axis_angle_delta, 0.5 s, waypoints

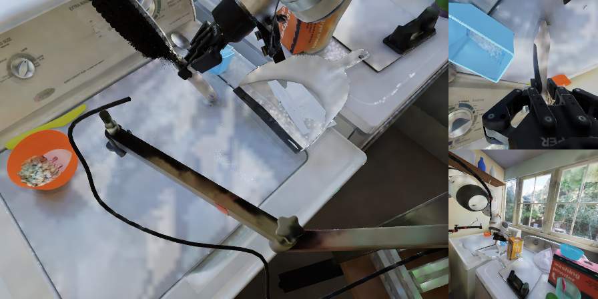R 524 -480 87, 75 6 -65, 16 95 27, 23. Camera 566 -62 533, -13 -44 -89, -96 28 0

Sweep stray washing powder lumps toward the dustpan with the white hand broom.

position: 0.5 -0.4 -1.1; rotation: -0.64 -0.77 -0.04 1.0; gripper: 0.0
